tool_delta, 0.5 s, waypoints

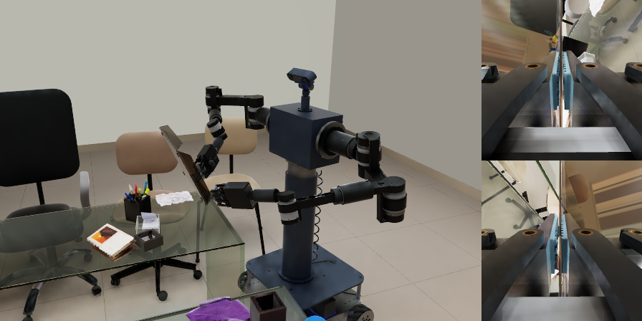R -187 674 1624, -27 23 -93, -36 -92 -13, 3. L -130 674 1464, -81 24 54, 36 92 13, 3. Base. Camera 860, 0 34 94, 100 0 0

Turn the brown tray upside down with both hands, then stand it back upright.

R513424440543499552497 L560579502458500447497 B500500500
